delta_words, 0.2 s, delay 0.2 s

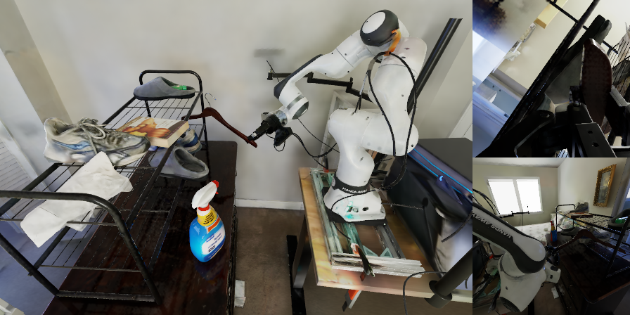R 58 517 851, -72 14 -68, 31 -81 -50, 21. Camera 682, 0 59 81, 100 0 0

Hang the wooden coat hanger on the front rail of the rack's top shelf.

R left 39 down 19 near 4 tipnear 8 cw 6 tipleft 8 close 21
